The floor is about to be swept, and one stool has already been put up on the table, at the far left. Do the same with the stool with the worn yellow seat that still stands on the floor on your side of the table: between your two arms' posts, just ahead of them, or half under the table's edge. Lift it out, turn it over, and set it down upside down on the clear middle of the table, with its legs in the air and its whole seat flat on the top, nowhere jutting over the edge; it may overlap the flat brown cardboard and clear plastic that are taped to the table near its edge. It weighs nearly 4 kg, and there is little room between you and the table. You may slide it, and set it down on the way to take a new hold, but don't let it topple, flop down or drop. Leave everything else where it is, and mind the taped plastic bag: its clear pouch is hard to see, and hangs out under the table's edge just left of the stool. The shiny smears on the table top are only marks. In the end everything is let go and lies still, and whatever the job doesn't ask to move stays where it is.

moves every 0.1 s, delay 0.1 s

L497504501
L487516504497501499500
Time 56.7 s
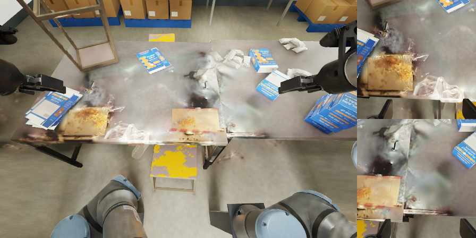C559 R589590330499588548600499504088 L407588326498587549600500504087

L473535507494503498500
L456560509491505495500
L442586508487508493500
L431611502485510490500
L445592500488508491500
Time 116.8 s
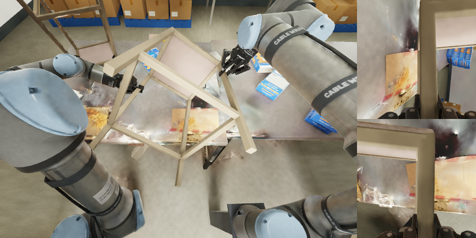C559 R548616375452587490587546482022 L457643379588547495548412506022

R498509517479506508490 L497489515479506507490
R498510516477505508490 L496490514477505507490
R497509513481504507490 L496492511481504506490
R496510513479504507490 L495493510479504506490
R494511513477504507490 L494494510477504507490
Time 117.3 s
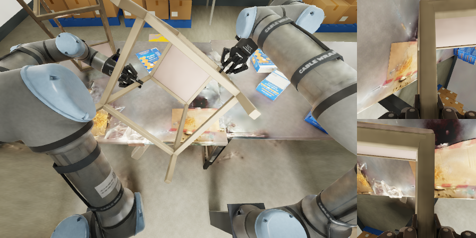C559 R548619380444579474582546466022 L455640384584551479555419522022

R494510510481504506490 L495495508480504506490
R492511510479504506490 L493497508479504506490
R491512510478504506490 L492498507478504506490
R491511508480503506490 L492499506480503505490
R489512508479503506490 L490500505479503504490
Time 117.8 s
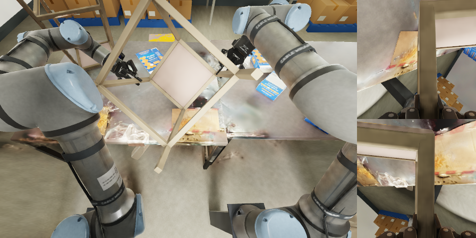C559 R547623383439568460578542453022 L453639386579550465561430537022

R487512508478503506490 L489501504478503504490
R487511507480503505490 L489502503480502504490
R485512507480502504490 L487503502480502504490
R484513506480502504490 L486503501480502504490
R483514506480502504490 L485504501480502503490
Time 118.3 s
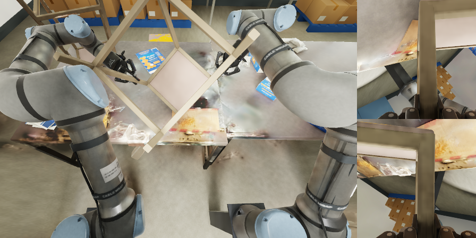C559 R544627385435555448574534443022 L449640388576544453564442549022

R485511504484501503490 L487503500483501503490
R484512503485501503490 L486504499485501502490
R482512503486501503490 L485504499486501503490
R481513502486501504490 L483504498486501503490
R480514502485501504490 L482505498485501503490
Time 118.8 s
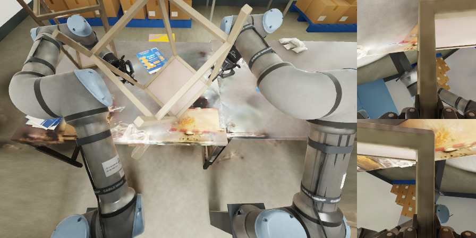C559 R540631386432543440573526436022 L445642388574537444567453558022

R482512502487501503490 L484504498487500502490
R481512502489501503490 L484505498488500502490
R481512501490500503490 L484505498489500502490
R480513500490500503490 L483506497490500502490
R479514500490500503490 L482506497490500502490
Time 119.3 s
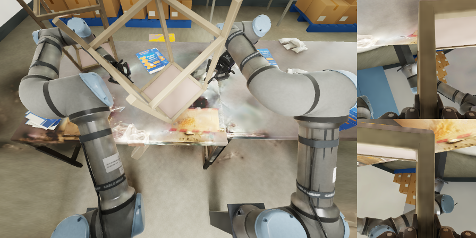C559 R535635386431533436572520433022 L440643387573532439568463563022

R479514500490500503490 L481507497490500502490
R479514500490500503490 L481507497490500502490
R480513500491500502490 L483506497491500502490
R481514499492500502490 L484506497492500503490
R481515499493500502490 L484506497492500503490
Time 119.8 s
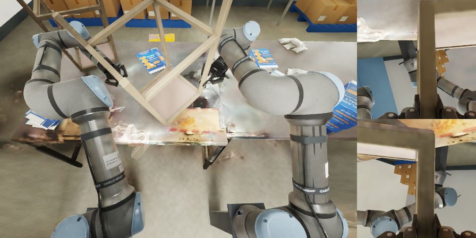C559 R530640386430524433571515431022 L435646387572527437569471566022

R482516499493500503490 L484506496493500503490
R481517499493500503490 L484507496493500503490
R481518499493500503490 L484507496493500503490
R482517499494500503490 L485507497493500503490
R482517500494500503490 L485507497494500503490
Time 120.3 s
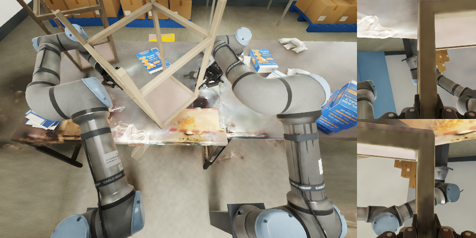C559 R525645385430517431571511431022 L430648386572525435570478568022

R484516500495500503490 L486506497494499502490
R485513500495500503490 L488505497495499502490
R487512500496500503490 L490505497496499502490
R488511500497500502490 L491504498496500502490
R490511500497500502490 L493504498497500502490
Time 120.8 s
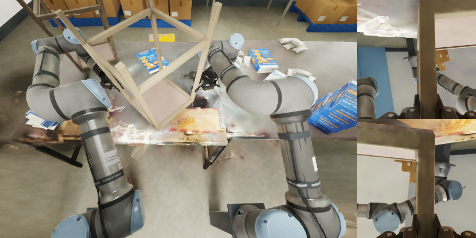C559 R521650385429512430571510430022 L426650385571523434570484570022

R490510500498500502490 L493504499497500502490
R491510500 L494503499
R492509500498500502490 L495503499
R492508500 L495502499498500501490
R493507500 L496502499
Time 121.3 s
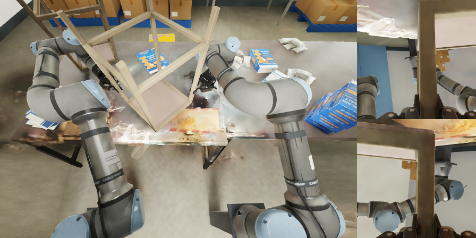C559 R519653385429509430571510430022 L424652385571523433570487570022

R493506500498500501490 L496502499
R494505500 L497501498498500501490
R494505500 L497501498
R494504500499500501490 L497501499
R495504500 L498501499
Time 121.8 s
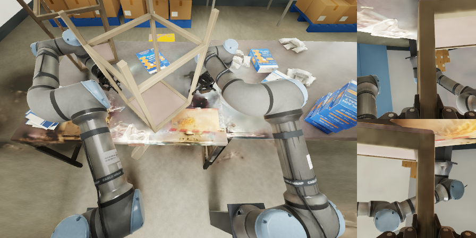C559 R518655385429507430571509430022 L423653385571523433570489570022

R495503500 L498501499
R495503500499500501490 L498501499
R495503500 L498500499499500501490
R495503500 L498501499
R495503500 L498501499
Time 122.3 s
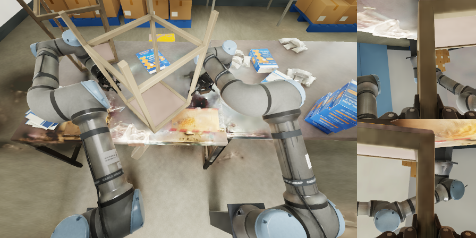C559 R517657385429506429571509430022 L422653384571523433570489570022

R495502500499500501490 L498501499
R495502500 L498501499
R495502500 L498501499499500501490
R495502500 L498501499
R496502500
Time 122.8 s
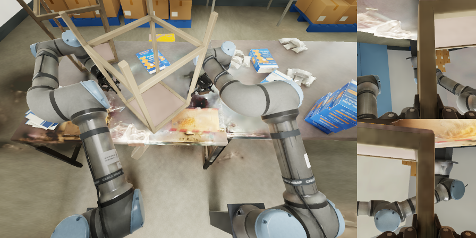C559 R516658385429505429571509430022 L421654384571523433570490571022

R496501500
R496501500
R497500500
R497500500
R497500500
R497499500
R497499500
R497499500
R497500500 L500501500
R497501500
R497502500 L500502500
R497502500
R497503500 L500502500
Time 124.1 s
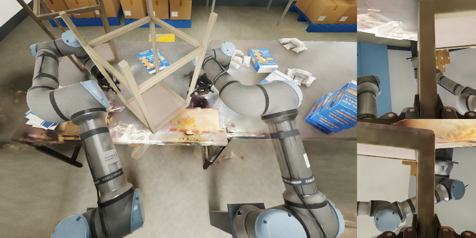C559 R516658385429505429571509430022 L421654384570523433570491571022

R497503500 L500503500
R497504500 L500503500
R498504499 L500504499
R498504499 L500504499
R498504499 L500504499
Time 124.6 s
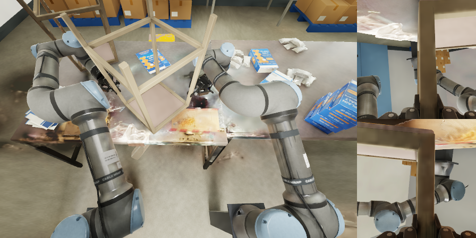C559 R516659385429505429571509430022 L421655384570523433570491571022

R498503500 L500502500
R497503500 L500502500
R497503500 L500502500
R498504500 L500503500
R498504500 L500503500
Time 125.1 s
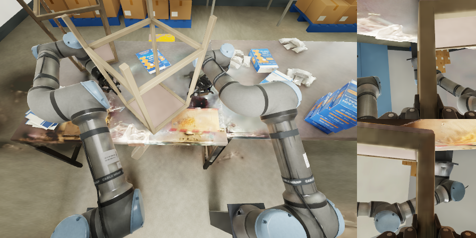C559 R516660385429505429571509430022 L421656384570523433570491571022

R498504500 L500504499
R498504500 L501504499
R498503500 L501503499
R498503500 L501502499
R498503500 L501502500
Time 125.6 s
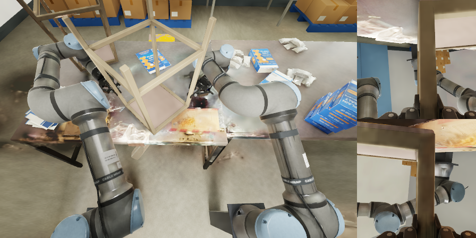C559 R516662385429505429571509430022 L421658384570523433570491571022

R498503500 L500502500
R498503500
R498503499 L500502500
R498503499 L501502500
R498504499 L501503500
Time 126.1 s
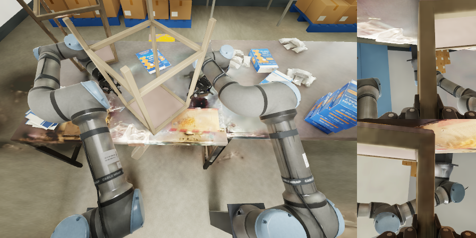C559 R516662385429505429571509430022 L421658384570523433570491571022

R498503500 L501502500
R498503500 L501503499
R498503500 L501503499
R498503500 L501503499
R498502500
